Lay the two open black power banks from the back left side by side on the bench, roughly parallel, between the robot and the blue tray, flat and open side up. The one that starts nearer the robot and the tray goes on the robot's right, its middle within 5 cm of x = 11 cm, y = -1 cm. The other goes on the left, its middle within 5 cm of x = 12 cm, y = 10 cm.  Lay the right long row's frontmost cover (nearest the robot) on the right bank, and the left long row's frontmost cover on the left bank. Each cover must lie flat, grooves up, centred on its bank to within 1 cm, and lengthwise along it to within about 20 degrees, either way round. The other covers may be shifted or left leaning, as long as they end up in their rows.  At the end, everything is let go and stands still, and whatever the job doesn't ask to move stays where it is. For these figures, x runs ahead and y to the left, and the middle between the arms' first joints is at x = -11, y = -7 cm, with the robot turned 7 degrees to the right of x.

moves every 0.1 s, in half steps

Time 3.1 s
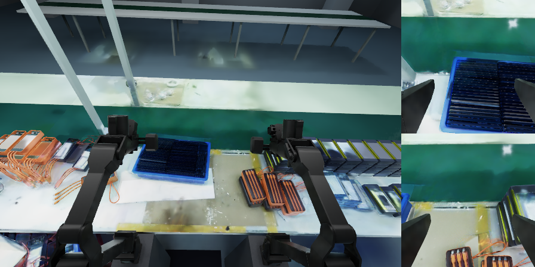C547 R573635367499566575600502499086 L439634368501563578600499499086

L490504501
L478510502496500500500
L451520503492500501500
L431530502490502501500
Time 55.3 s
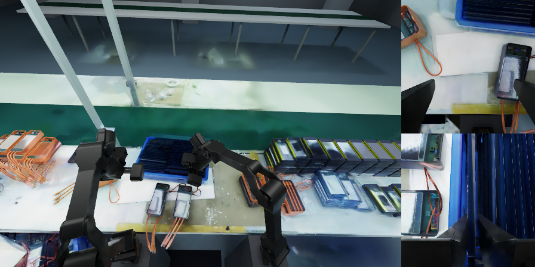C547 R489684357453588503509502600006 L427657333500598521600500500085

R500418498
R502408496500502500495
R498424482489520511495
R491448471479538522495
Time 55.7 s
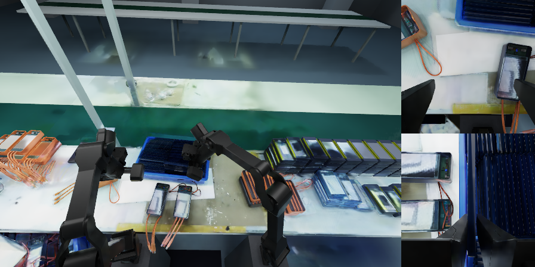C547 R489668355449586503517506598006 L427657333500598521600500500085

R486478462473554529495
R484492464472560533495
R482498462470560537495 L510500503500498498500
R482498462469560543495 L519498506498498496500
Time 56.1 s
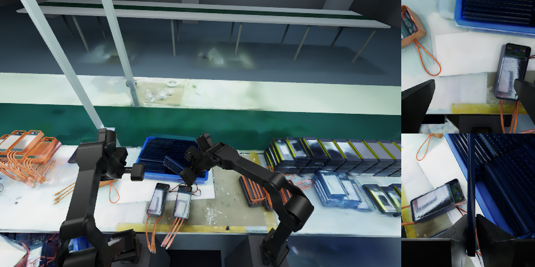C547 R485667347433574513551532580006 L429657333500598521600499501085

R480496462467554547495 L543498515497498490500
R482498462460550550495 L562498523496500483500
R482496462458542552495 L585498528494500477500
R482494460456538551495 L599496533495498475500
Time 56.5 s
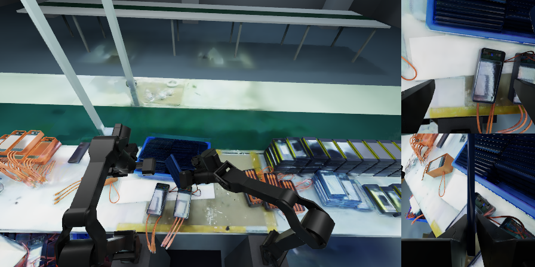C547 R482666339418553523556568547006 L442656338512598518599488502085

R482496462456542547495 L607496536493498473500
R484498462459548542495 L608496538493498473500
R487498468466548536495 L593496533494498477500
R489498473470542531495 L579494529496500481500
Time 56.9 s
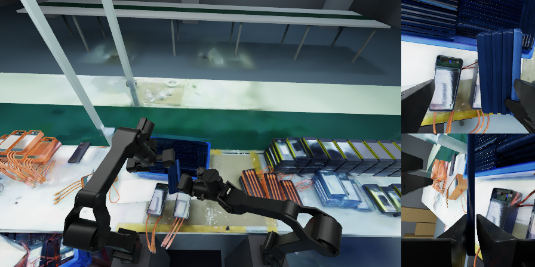C547 R478666332415537538544589511006 L462656345527595514596472504085

R492496481481528522495 L550498518497498488500
R495498489487518513495 L533498512499500492500
R498498498495508506495 L513498506
L504500502
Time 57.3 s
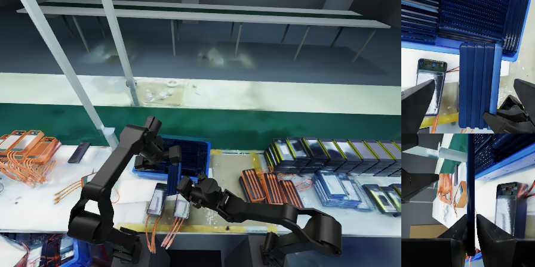C547 R477666330417533545537593500006 L468655347532594513594467505085

hold
hold
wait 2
L508508503
L515516506500502500500
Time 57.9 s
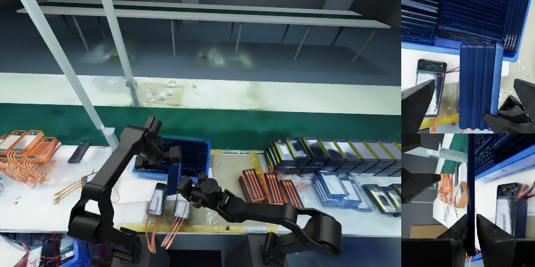C547 R477666330417533545537593500006 L469656347532594513594467505085

L527532509500506500500
L533542512500506500500
L527544509
L519538506
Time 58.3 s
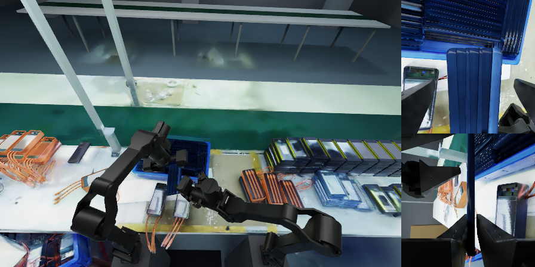C547 R477666330417533545537593500006 L474664349532594512595467502085

L514532502
L510528499
L506514499500500500469
L500504500500500500469
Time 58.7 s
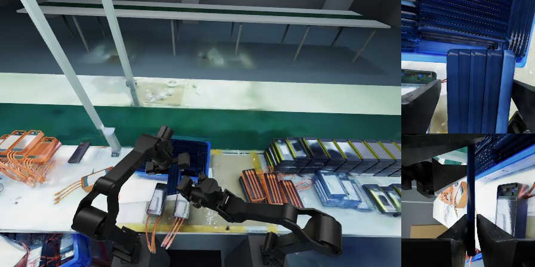C547 R478666330417533545537593500006 L475669349531594513595468502070

L500500502500500500483
L502498500500500498488
L502498500500500498488
L502500498498500500488
hold
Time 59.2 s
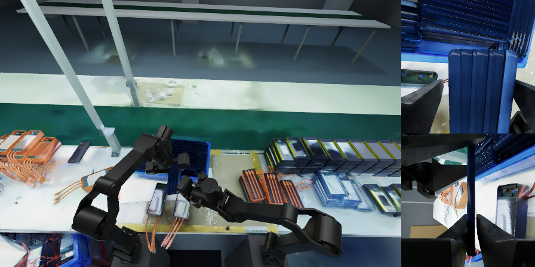C547 R478666330417532546536593500006 L475669349531594512595468502067

hold
hold
hold
R500502500500500500525
R500498500500500500525
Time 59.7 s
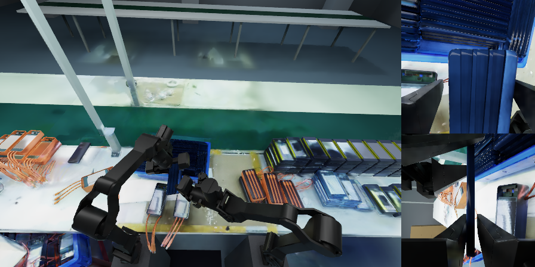C547 R478666330417533546537593500019 L476669349532594512595468502067

R500500500500500500521
hold
R511496495 L496502502
R519494492
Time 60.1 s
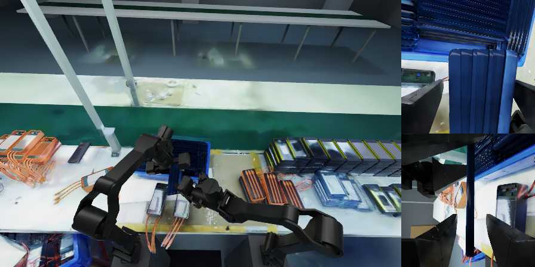C547 R479665329417532546537593500030 L476669349532594512594467502067

R540486480500498498500
R560480470
R576482488514488479500
R583486509524478464500
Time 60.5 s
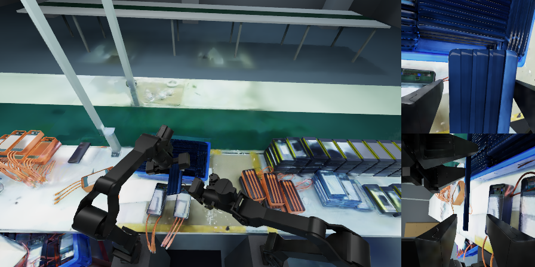C547 R491662327418537543544589507030 L476669349532594512595467502067

R585490532536470448500
R582494541541466442500
R583494550545462439500
R583494550545460439500
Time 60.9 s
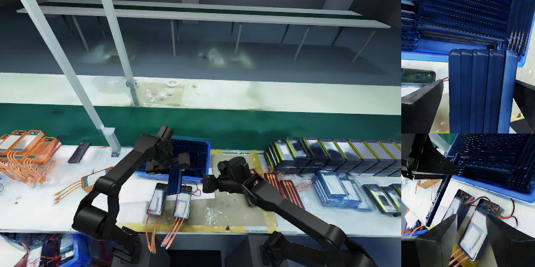C547 R508660335427558537569559542030 L476669349532594512595467502067

R581494549543462438500 L503506492502502502490
R577496549541466440500 L508512485501502506490
R564496541534472451500 L514524465500506516490
R555496534529476461500 L519534452502508522490
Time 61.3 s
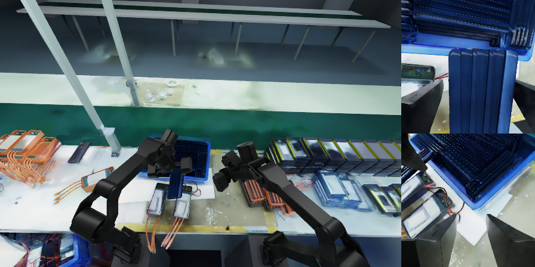C547 R522660344444573538570519569030 L477672344526596511597474499067

R534496522519484474500 L525544438501510528490
R523498515512492483500 L526548432501510530490
R509498507505498492500 L523546436501508530490
R504498502 L523542440501508528490
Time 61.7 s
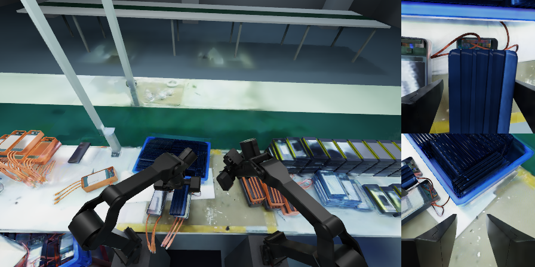C547 R526659346449576540568506573030 L482681331506599511599495491067

L517530460502506518490
L511518473501504512490
L503506490
L502502496
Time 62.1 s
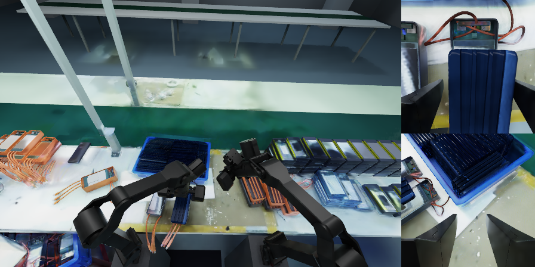C547 R526659346449576540567506574030 L484684326499599512599502489067

hold
hold
hold
L501506508
L500512516
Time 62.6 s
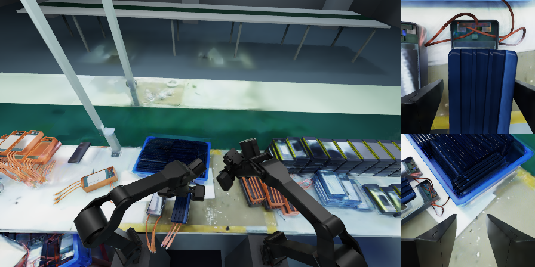C547 R526659346449576540567506574030 L484685327499599512599503490067

L499522528
L498528536500498500490
L498530536
L501528530500498498490
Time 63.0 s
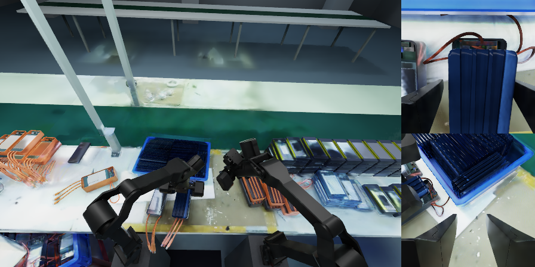C547 R526659346449576540567506574030 L484690334498599512600503491067

L500522518
L499520508
L500516502
L500514500
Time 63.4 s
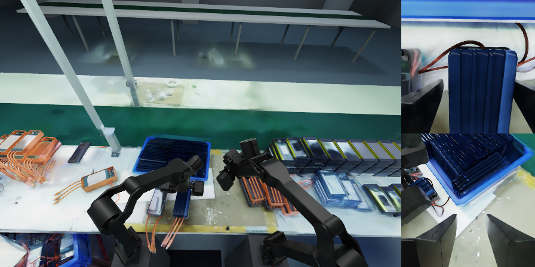C547 R526659346449576540567506574030 L484694335499599511600502491067

L500508500500500500519
L500502500500500500519
L500500500500500500514
hold
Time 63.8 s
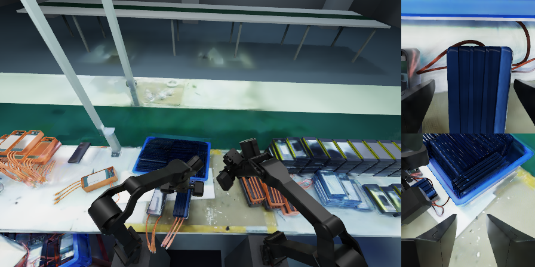C547 R526659346449576540567506574030 L484695335499599511600502491085

L500490500
L500480500
L501462492504500500500
L500452484506500501500
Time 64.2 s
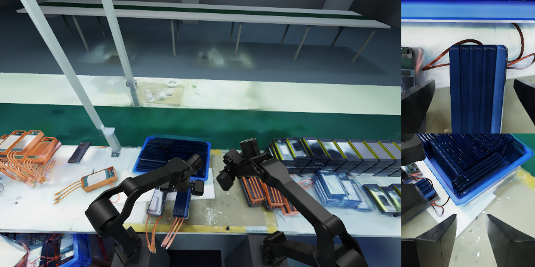C547 R526659346449576540567506574030 L484690334499599513600502490085

L502452466512502497500
L503456454519502496500
L502470460516502498500
L501480474510502499500
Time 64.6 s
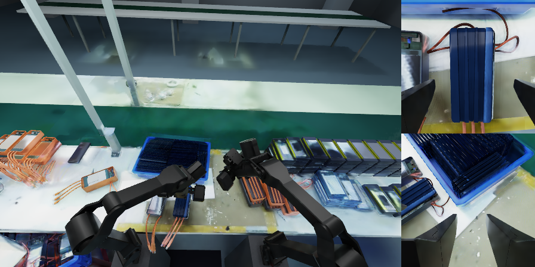C547 R526659346449576540567506574030 L484682327501597523599502490085

L499492490
L500498496
hold
hold
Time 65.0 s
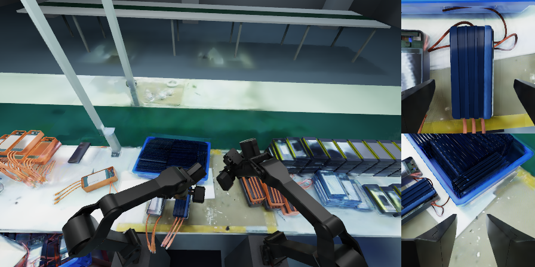C547 R526659346449576540567506574030 L484681326501597524599502489085

R488504501500496500540 L488498499
R474502501500492500540 L476494499500496500500
R443506504500482498540 L447484502500492500500
R419510505500476496520 L427478504500492500500
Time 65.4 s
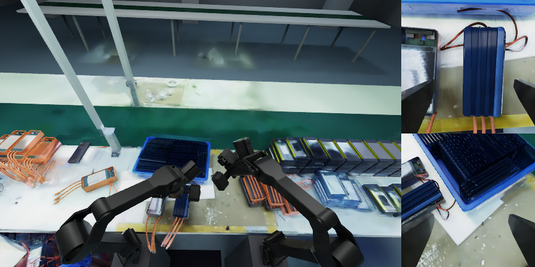C547 R519660347447577536561506579082 L477679327500597524600502493085

R389514506502468496507 L403470505498490500500
R370518508503462494500 L391466504498488500500
R358518508503458494500 L383466503500486500500
R358518508503458494500 L381466503500484500500
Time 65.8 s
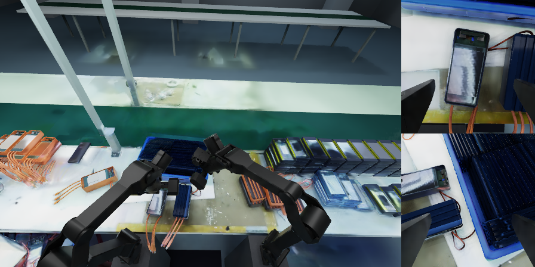C547 R493664349442579522538503592085 L455672328498597523600501502085

R358520506500458496500 L383466503498486500500
R360522508500460496500 L385464505500486500500
R376528512500470496500 L385464505500486500500
R390532514502480496500 L383464505500486500500
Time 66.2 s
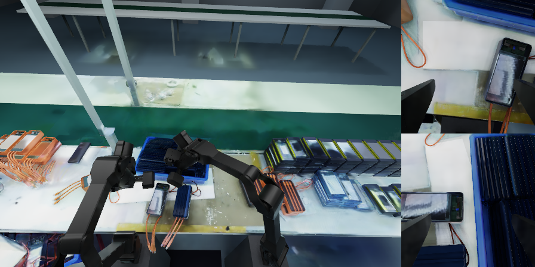C547 R466670351441580507515502599085 L432665329497597522599501512085

R410540516500488498500 L383464505500488500500
R420538517500494500500 L383464505500488500500
R444530514 L397468505500488500500
R463520510 L411472504500490500500
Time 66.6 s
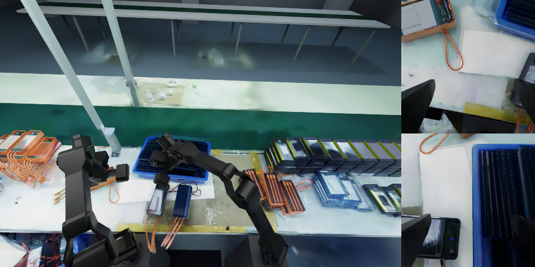C547 R452677353441581505510502599085 L411659330495597522598500521085

R483508504 L441482503500494500500
R496502502 L462488502500496498500
L484496500
L494498499
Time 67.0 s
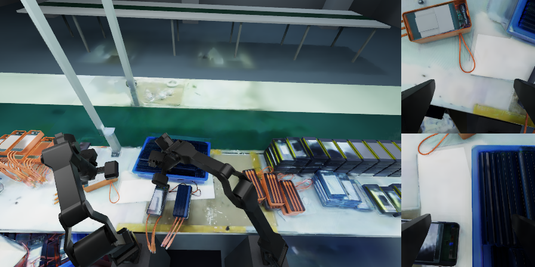C547 R451678354441581505511502599085 L404657331496598522597499524085

hold
hold
hold
R500510502500500500468
